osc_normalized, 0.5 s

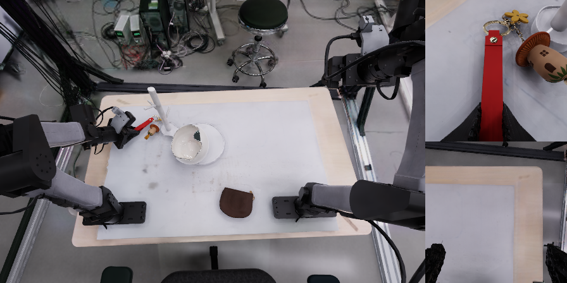R 275 -353 315, 47 1 -88, 0 -100 -1, 94. L 301 278 14, 43 -57 -70, -77 -64 4, 17. Camera -70 -19 737, 40 0 -92, -3 -100 -1

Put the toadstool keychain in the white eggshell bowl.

[0.000, 0.000, 0.000, 0.000, 0.000, 0.000, -1.00, 0.004, 0.002, 0.001, 0.000, -0.003, 0.004, 0.70]
